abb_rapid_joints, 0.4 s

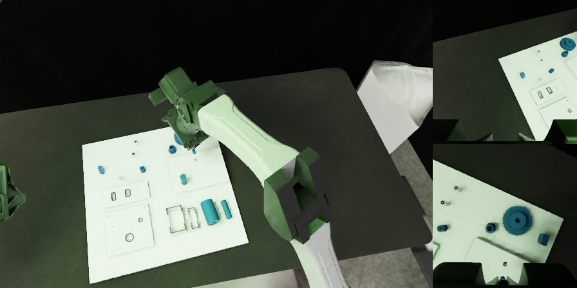R joints 27 129 119 -56 0 0, 443 -23 97, 36 18 -92, 45 -89 0, 9. L joints 28 84 81 -55 32 38, 326 349 207, 64 -25 -73, -34 -94 3, 35. Camera 14 -4 827, 50 -9 -86, -19 -98 0
T_ROB_R: MoveAbsJ [27.4,129.3,119.2,-56.1,0.1,0.1], vmax, fine, tool0;
T_ROB_R: g_MoveTo 9.3;
T_ROB_L: MoveAbsJ [28.0,84.2,80.6,-54.7,31.6,38.3], vmax, fine, tool0;
T_ROB_L: g_MoveTo 34.7;

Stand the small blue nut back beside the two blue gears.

T_ROB_R: MoveAbsJ [26.9,131.3,114.1,-50.1,0.0,0.1], vmax, fine, tool0;
T_ROB_R: g_MoveTo 0.0;
T_ROB_L: g_MoveTo 34.1;
